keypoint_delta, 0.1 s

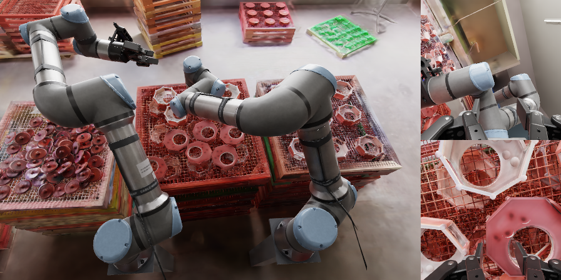R -62 905 742, 2 100 7, 100 -1 -10, 48. L -216 582 739, 97 -1 -24, -10 -93 -37, 55. Camera 954, 0 85 53, 100 0 0

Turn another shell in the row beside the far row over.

R500515501497501499506500498 L500500500499496498500504502
